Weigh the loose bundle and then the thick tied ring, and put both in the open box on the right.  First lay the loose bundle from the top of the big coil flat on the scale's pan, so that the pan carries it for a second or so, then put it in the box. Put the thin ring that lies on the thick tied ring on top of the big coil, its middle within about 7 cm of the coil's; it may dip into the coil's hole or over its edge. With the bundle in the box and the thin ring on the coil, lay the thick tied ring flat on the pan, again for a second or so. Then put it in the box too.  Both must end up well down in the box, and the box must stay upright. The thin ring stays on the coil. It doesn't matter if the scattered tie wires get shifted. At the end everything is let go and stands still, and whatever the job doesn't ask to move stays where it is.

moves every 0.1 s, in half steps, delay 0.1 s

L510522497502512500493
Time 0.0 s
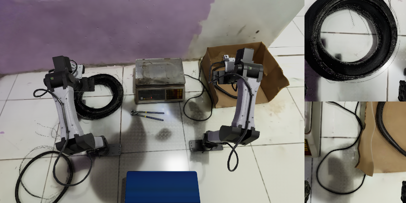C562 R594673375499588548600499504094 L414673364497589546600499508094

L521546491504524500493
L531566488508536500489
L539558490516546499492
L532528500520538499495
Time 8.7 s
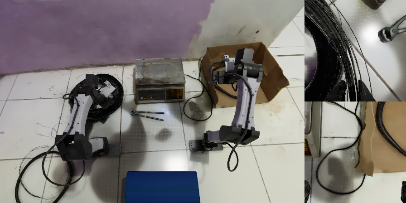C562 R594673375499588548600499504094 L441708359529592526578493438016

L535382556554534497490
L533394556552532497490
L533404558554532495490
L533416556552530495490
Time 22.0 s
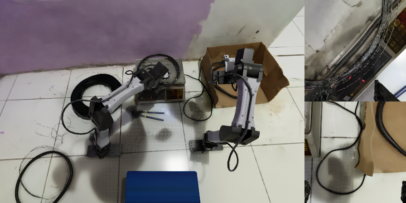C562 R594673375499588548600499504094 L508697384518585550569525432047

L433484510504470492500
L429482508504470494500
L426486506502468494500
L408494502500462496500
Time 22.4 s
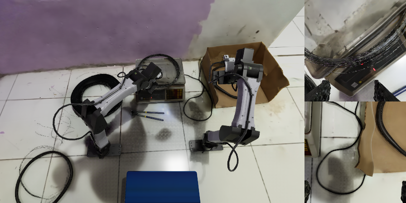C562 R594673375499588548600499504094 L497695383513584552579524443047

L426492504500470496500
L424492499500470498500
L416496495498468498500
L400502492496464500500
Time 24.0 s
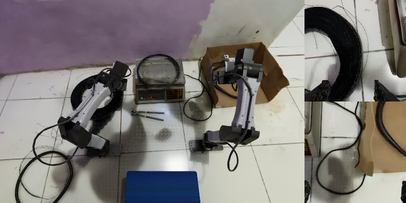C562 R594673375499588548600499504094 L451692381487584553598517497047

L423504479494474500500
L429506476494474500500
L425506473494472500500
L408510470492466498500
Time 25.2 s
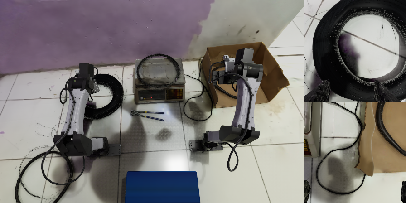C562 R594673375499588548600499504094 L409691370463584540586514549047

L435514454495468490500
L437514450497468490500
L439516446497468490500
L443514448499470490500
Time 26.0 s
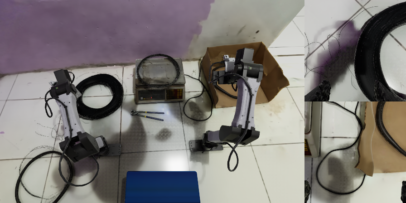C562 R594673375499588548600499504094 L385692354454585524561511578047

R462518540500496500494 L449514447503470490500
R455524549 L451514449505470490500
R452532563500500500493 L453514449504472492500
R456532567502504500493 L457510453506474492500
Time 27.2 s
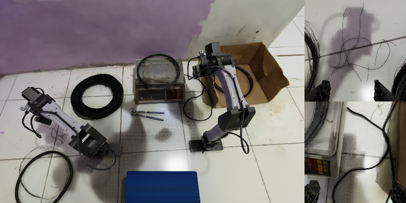C562 R571686394494590544599500514073 L363695327450587503518507598047

R445510577510500501500 L453520449508472494500
R458506564510502501500 L460518464506480496500
R458508564510502501492 L462518466506480496500
R458506564510502499492 L460520460508478496500
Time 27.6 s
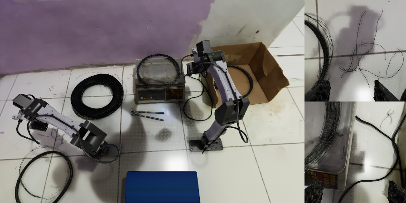C562 R564690402492590543599501516066 L358696318450587497504505600047

R450508571510500499500 L457522449508474496500
R454512563508500498500 L460520460508478496500
R465510554508502500494 L466520470508484496500
R473502546508504500494 L469518476508488496500
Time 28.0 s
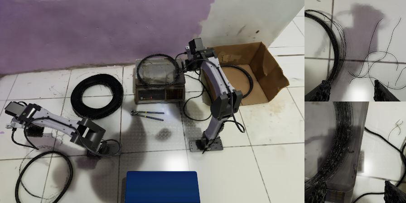C562 R556693410491590544598500519059 L354697309451587492490504599047

R475498543510504501500 L471516478508488498500
R476498539508504500500 L475514484506492498500
R480502533506502498500 L477514489506494498500
R482500533506502498500 L477514491506494496500
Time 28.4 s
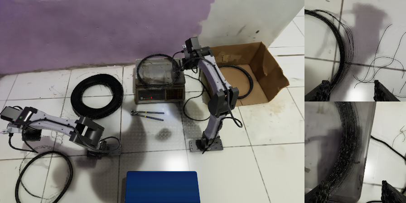C562 R553694414491589545598501519055 L352698305452587489484503599047

R484502529506502498500 L477514491506494496500
R484502527506504498500 L479514491506494498500
R484502527506504498500 L477508491508494500500
R486500527506504500500 L478506495508496500500
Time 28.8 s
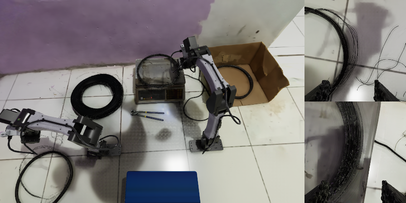C562 R551695416491589545598500519055 L351699302453587487480504598047

R491498523506504500500 L482508499506498498500
R495496520506504500500 L484508505506500498500
R495494518506504498500 L484508505506500498500
R495494518506502498500 L484506505506500498500
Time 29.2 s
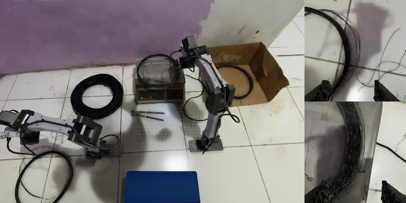C562 R550695417491589545598501519055 L350699301453587487479503598047

R495496518506502498500 L484506505506500498500
R497500512 L486504505
R498500508 L488496505
R500500506 L492490504
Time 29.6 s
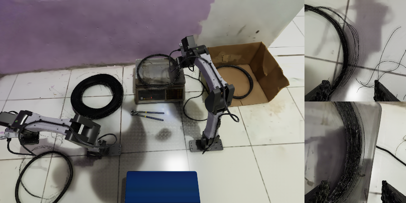C562 R550695418491588546598500519055 L349701301455589488479502598047

L494490502
L496494500
hold
hold
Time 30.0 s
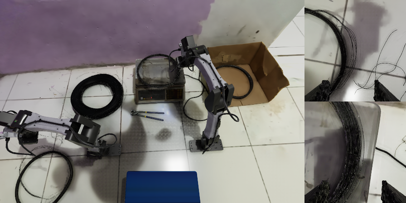C562 R550695419492588547598499518055 L348700302453588489479500598047

hold
R498514508 L496530498500502500500
R495530516500496502500 L490560497500504500500
R495532516 L494564498
R495548518498494500500 L496578500498508496500
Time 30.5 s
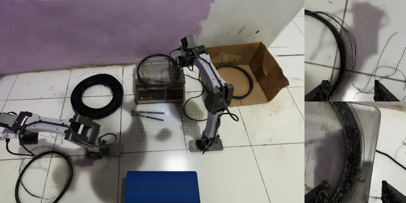C562 R549696421491587549598499518055 L347703301453588490478499597047

R495560520496490500500 L488580501498512500500
R495566520494488500500 L488588499498512500500
R493566520494488500500 L488596499498514500500
R493560518496488500500 L484594501498514502500
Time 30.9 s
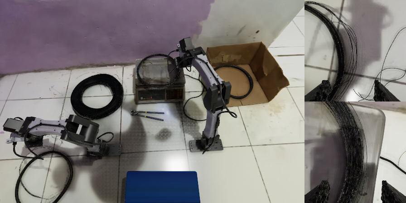C562 R548702424491587549598499520055 L346715301454588491480499598047

R495552516496490502500 L482586503498514502500
R495550514496490502500 L480576503498512502500
R495548512496492502500 L480564503498512504500
R496548508494492504500 L484554501498510504500
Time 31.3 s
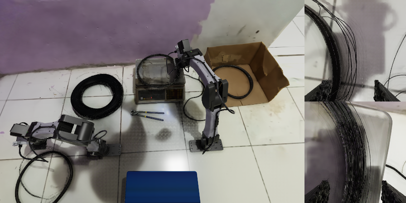C562 R547707428491587549598497522055 L343727300454588492483499599047

R498542504494492504500 L492544500498508502500
R498540502494494504500 L494540500498508500500
R500538500494494504500 L496536500498506498500
R502538498492494502500 L502538500496506496500
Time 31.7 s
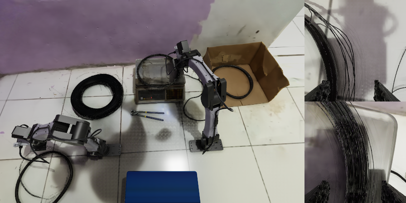C562 R546710430491586550598498522055 L339732300451587493484499599047

R502538498492494502500 L506538500496506496500
R502536496492494502500 L506536500496506496500
R502534496494494504500 L508538498496506496500
R502532498494494504500 L508538498496506494500
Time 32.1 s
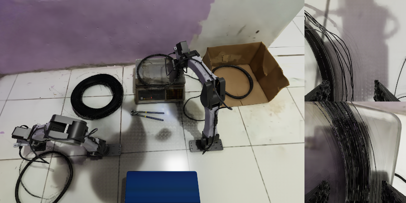C562 R546713431491586549598498522055 L337735300451587493484499599047

R502532494492494502500 L512534497496506494500
R502528494492494502460 L514528499498506494460
R504524492492494502460 L516522499498506494460
R502520492494494504466 L518522499498506494473
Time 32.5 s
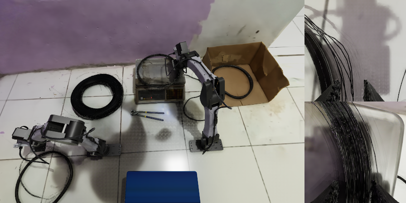C562 R546714432491587549598497522026 L336736300450587493484499599016

R501520490494494504484 L520524501496506494494
R502520492494496504486 L520524501496506494495
R507520490494498502486 L518520501498506494495
R507518490494498500486 L514514503498504494495
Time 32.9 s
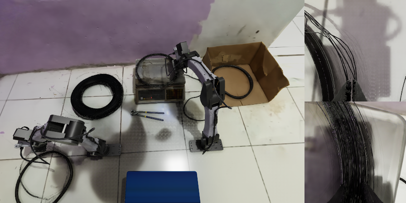C562 R545715432489586549597499524015 L337738300451587493485499599005

R507516490494498498490 L508508502
R507516490494498498490 L506506502
R507516490494498498490 L506506502
R507516490494498498490 L504504502
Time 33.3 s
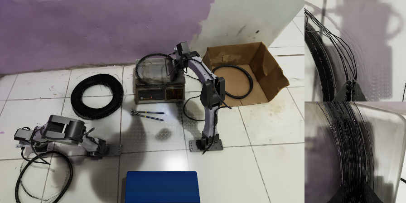C562 R545715432488586549597500524015 L338739300452587493486500599005

R507514490494498496490 L504504502
R507514490494498496490 L504504502
R507514490494498496490 L504504502
R507514490494498496490 L504502500
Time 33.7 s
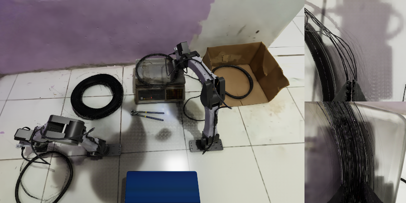C562 R545715432488586549597500524015 L338739300452588494487500599002

R507514490494498496490
R507514490494498496490 L500496498
R507514490494498496490 L500496498
R507514490494498496490 L500496498
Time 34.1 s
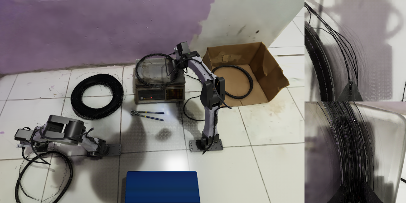C562 R545715432487586549597500524015 L338740300453588494487500599000

R507514490494498496490 L500496496
R507514490494498496490 L500496496498498502534
R507514490494498496490 L500496496500498502534
R507514490494498496490 L498496498500498502522
R507514490494498496490 L498496498
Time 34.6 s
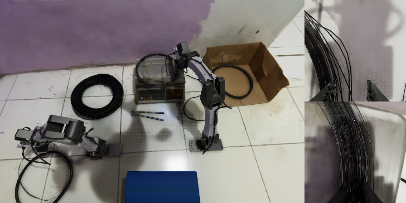C562 R545715432487586549597500524015 L339740300453588494487500599033

R507514490494498496490 L500496500
R507514490494498496490 L500496500
R507514490494498496490
R507514490494498496490
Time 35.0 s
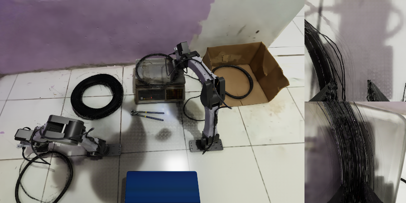C562 R545715432487586549597501524015 L339740300453588494487500599033

R507514490494498496490 L498496500
R507514490494498496490 L498496500
R507514490494498496490
R507514490494498496490 L498496500
R507514490494498496490
R507514490494498496490
R507514490494498496490
R507514490494498496490
R507514490494498496490
R507514490494498496490
R507514490494498496490
R507514490494498496490 L500500500500500500466
R507514490494498496490 L500500500500500500466
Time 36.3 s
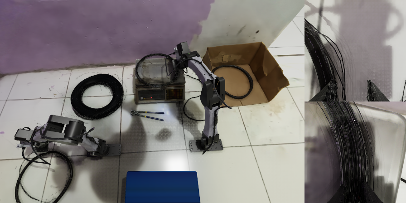C562 R545715432487586549597501524015 L339739300453588494487499599023

R507514490494498496490 L500500498500500500487
R507514490494498496490 L500500500500500500494
R507514490494498496490 L500500500500500500494
R507514490494498496490 L500500500500502500494
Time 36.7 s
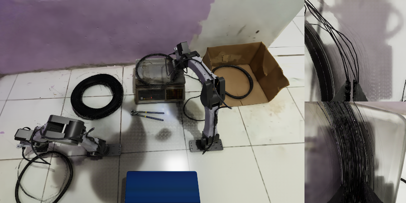C562 R545715432487586549597501524015 L339739300453588494487499599006

R507514490494498496490
R507514490494498496490
R507514490494498496490
R507514490494498496490
R507514490494498496490
R507514490494498496490
R507514490494498496490
R507514490494500496490
R507514490494498496490
R507514490494498496490
R507514490494498496490
R507514490494500496490
R507514490494498496490
R509488481494502498490 L500474500500504500494
R512462471494504502490 L500450502500510500494
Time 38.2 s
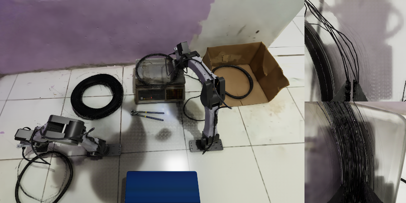C562 R545715432487586549597501524015 L339739300453588494487500599006

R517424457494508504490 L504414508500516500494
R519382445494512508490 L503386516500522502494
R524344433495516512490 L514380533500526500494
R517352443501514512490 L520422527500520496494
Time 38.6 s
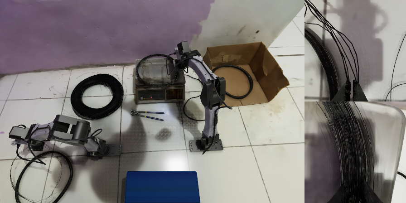C562 R547713429489589544597501523015 L338726301450586497495500600006

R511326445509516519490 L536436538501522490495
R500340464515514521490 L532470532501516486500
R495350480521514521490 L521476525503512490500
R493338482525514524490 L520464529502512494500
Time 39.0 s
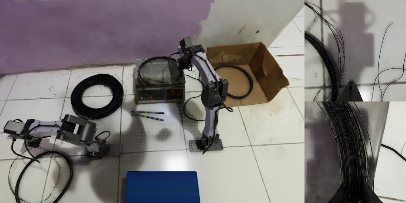C562 R550706422493593536598500519015 L342717305451587501503501600000

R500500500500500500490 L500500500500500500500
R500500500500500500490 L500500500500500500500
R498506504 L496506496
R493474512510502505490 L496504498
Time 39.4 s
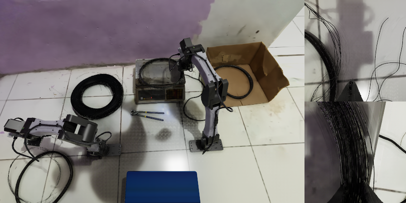C562 R552708419495595531598499519015 L343716306452588501506501600000

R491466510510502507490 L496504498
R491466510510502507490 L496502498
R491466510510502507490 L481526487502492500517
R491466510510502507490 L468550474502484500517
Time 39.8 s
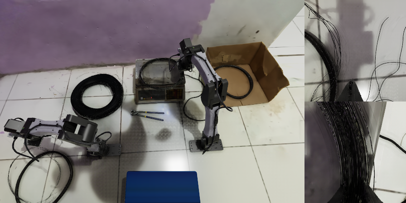C562 R552708419495595531598499519015 L343716306452588501505502600002

R491466510510502507490 L456572465502478498532
R491468510510502507490 L450580467504476498521
R491468510510502507490 L454566473504478502511
R491470510510502507490 L453552481504484506500
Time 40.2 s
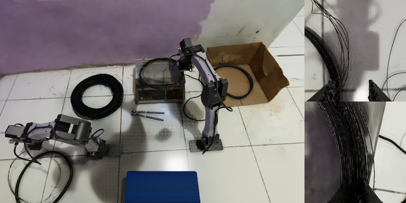C562 R552708419495595531598498519015 L340727301455589498498501600036

R492474508508502506490 L457544485502488506500
R494480504506502506490 L461542488502490504500
R494484502504502504490 L473534490502492502500
R494488500 L476530493500492502500
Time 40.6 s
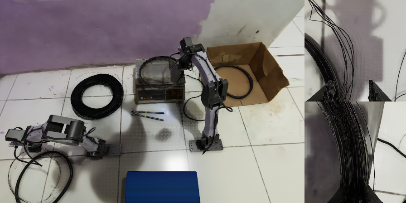C562 R552706420495594533598499519015 L335732299453588498495500600036

R494488500 L478530495500494500500
R496490500 L480532495500494500500
R496492500 L484534495500494498500
R496492500 L484530493500494500500
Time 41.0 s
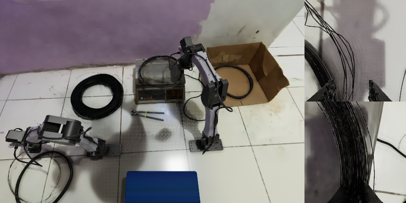C562 R552706421495594534598499518015 L332735299452588498494500600036

R496494498 L484532493500494498500
R496496498 L486532493500494498500
R496496498 L488528493500494498500
R496496498 L490520495
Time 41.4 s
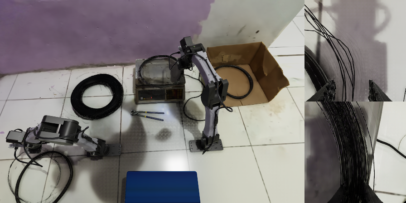C562 R552705421495594534598499517015 L331737299452588498494500600036

R498496498 L494518496
R498496498 L496518494
R498496498 L496518494500494496500
R498496498 L498520494500494496500
